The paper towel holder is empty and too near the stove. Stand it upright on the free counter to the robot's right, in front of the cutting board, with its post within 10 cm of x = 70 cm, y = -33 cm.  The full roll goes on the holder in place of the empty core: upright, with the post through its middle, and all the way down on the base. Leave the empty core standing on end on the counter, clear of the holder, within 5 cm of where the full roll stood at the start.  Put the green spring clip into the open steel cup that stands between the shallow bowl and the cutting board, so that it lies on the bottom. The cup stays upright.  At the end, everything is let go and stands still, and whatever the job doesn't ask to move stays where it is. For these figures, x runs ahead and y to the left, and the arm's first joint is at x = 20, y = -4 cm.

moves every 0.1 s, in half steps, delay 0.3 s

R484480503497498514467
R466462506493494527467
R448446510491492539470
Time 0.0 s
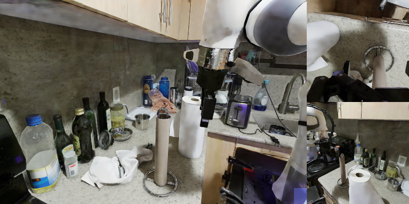C519 R540553359504598520474520406087e653456322

R439438511489490545479
R435444510489488545488
R438454509491490539500
R445466507491490533500
R452476505493492527500
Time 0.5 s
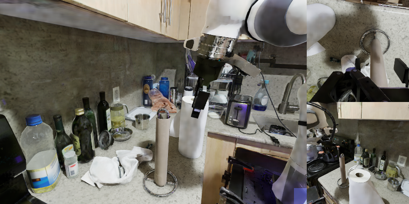C519 R531545361484597516474512404054e655457323

R457482502495492521500
R463486502494494517500
R466490501495494515500
R470492502496494513500
R470494502496494511500
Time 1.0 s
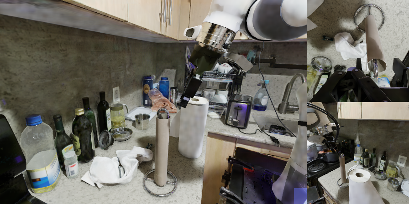C519 R522539363468594512476504403054e657458325

R472494501497494509500
R472494501497496509500
R475494500495496509500
R481494500496496507500
R485494499496496505500
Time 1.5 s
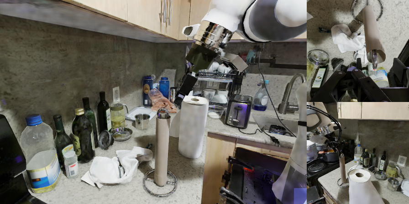C519 R518538363463592511477502403054e656457327

R487494500498496506500
R487494500498496506500
R488494498499496504500
R492498499
R494498500
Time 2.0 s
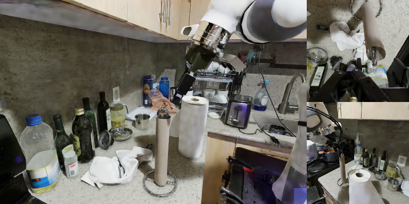C519 R517538363462592510477501403054e655457327

R496498501
hold
hold
hold
hold
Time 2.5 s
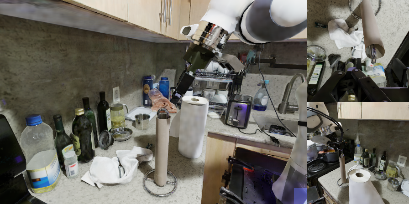C519 R516538363461591509479500402054e655456328

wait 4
R484520503500500500492
R466538506500500500492
R458552507500500500494
R454562505
R463558504
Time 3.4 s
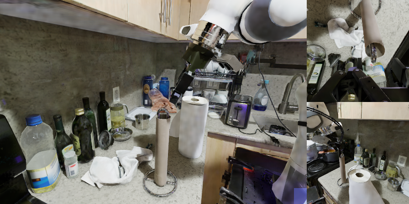C519 R514540364460591509479500402045e651455329

R470548502
R478532501
R485518499
R491506497500500500460
R495500496502500501460
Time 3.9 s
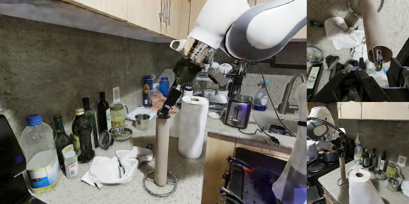C519 R509549365461592508479500402046e642451332

R497498497501500503460
R497498495501500503467
R499498496501500503476
R499500496502500501485
R503500499500500500491
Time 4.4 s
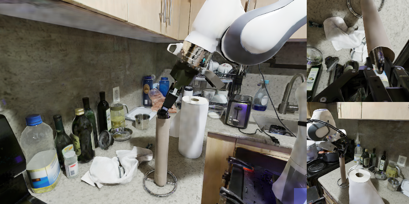C519 R508550365461592508479500402015e640450333

R502500501500502500491
R501500503500502500491
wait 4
R508476503
R514450503
R539434505500506500491
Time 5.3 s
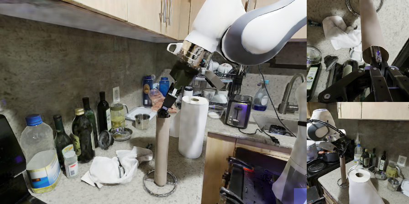C519 R508550364461592508479500402009e641450332

R559416505500508500491
R582418507502510501491
R597426506501510503491
R606442506501510503491
R613454504501512503491
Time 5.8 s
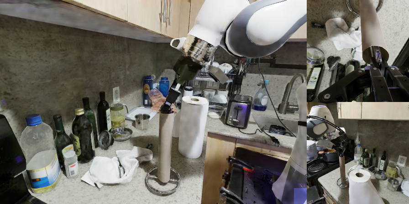C519 R512543365462592509476500403009e648453329

R616460506501512503491
R618462506501512503491
R593468506501508503491
R594468509503510503491
R596468509503510503491
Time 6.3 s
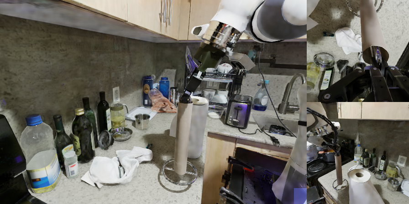C519 R529537366463592511470500405009e665464321

R607468513503512503491
R588470513503508503491
R590470516503510503491
R593470519503510503491
R604468525501512503491
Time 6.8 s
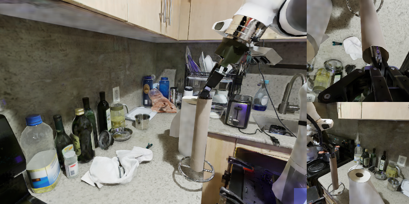C519 R544533367463592514464499407009e679479313

R584472520503510503491
R587472525503510503491
R590474528503512503491
R600474536502512501491
R581476530503510503491
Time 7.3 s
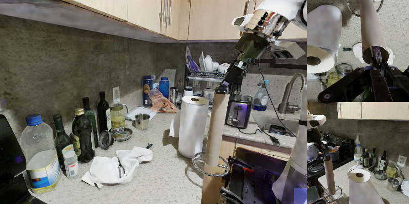C519 R557530370464592516457499410009e686495306

R580478538503508503491
R582478545503508503491
R590480554502510501491
R573482541502506501491e484538459
R570482549502508501491e476520458
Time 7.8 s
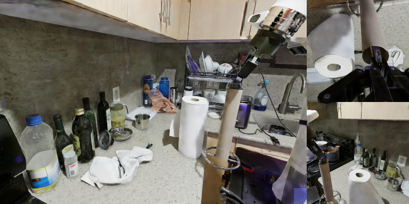C519 R572527377465592520448499414009e687508298

R571482558503508499491
R579482571501510498491
R564482555501506498491
R557482562501508498491
R553484573499508497491e470446488
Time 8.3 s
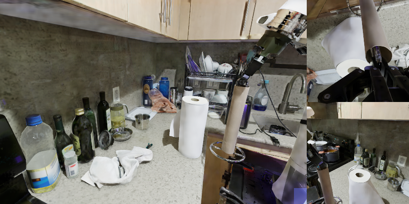C519 R582527386466591524441500419009e683511291

R555486588499510497491e465424492
R544486576499506497491
R536490586499508497491
R531492595499510497491
R529494609501510498491
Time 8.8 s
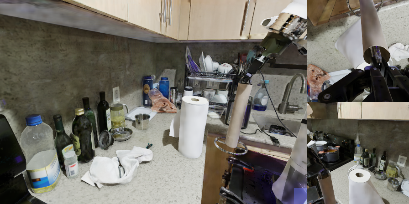C519 R589527395468591526436499423009e679507288

R525494589499506497491
R518498591499508496491
R513500597499510496491
R511504611501512496491
R511502592499510496491
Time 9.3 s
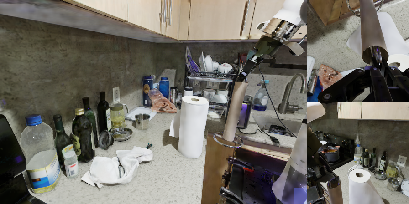C519 R592528408469591528431499428009e674494290

R504506594499510496491
R496506600499512496491
R488508610499512496491
R490504592499510496491
R481506593499508496491
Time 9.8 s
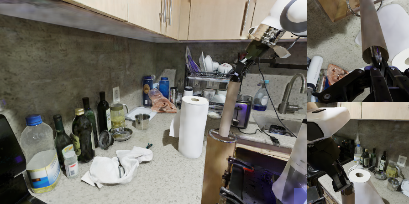C519 R592531424471591531426499433009e668478299

R474504597499506497491
R468504607501506498491
R474502588
R471504592
R465504596499504496491
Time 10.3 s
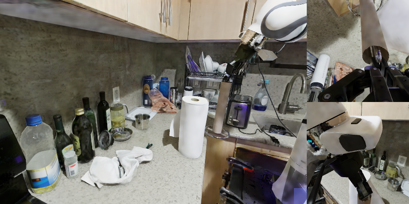C519 R589533436473591532422499437009e662467310

R460504605
R466502588
R463504591
R460506594500504500491
R458506600
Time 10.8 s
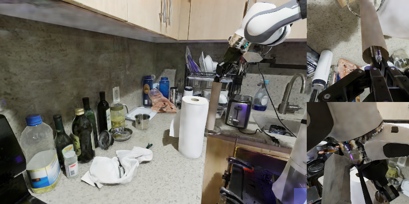C519 R583536451475591532421500439009e654457326

R456512605
R458516606501502496491
R468512588
R473514580
R476514570
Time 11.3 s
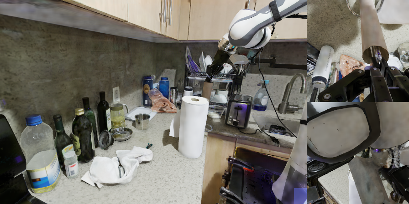C519 R576540464475591532419498442009e644451340

R480510559
R486512548
R489512539
R492510531
R494504525
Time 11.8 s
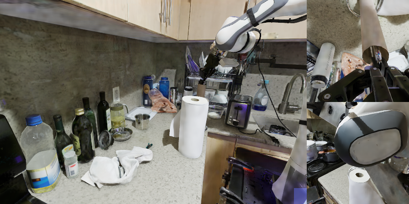C519 R573545472477592531418499442009e635449349

R495502521
R495500520
R496502518
R497504516
R497504516
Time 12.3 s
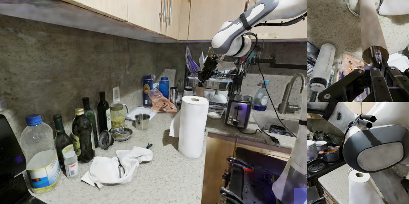C519 R572549474477592531418499443009e630449352

R496500513
R496498511
R497498509
R497498509
R497498508
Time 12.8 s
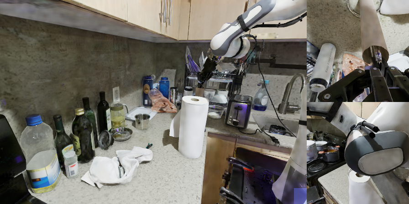C519 R572550475477592532418500443009e629449353

R497498508
R497498508
R498498506
R498496506
R499496504
R501496504
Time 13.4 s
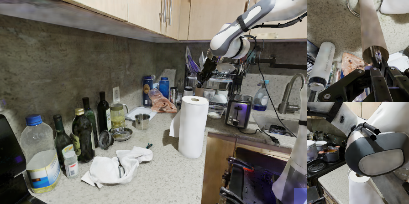C519 R572550475476592532419500441009e629449353

R501496503
hold
hold
hold
hold
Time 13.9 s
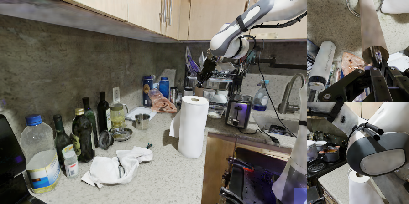C519 R572550476477592533419501441009e629449354

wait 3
R501500496499502502540
R501500496499502502540
R501500496499502502540
R501506492497500501540
R501512490498500499540
R501512490498500499534
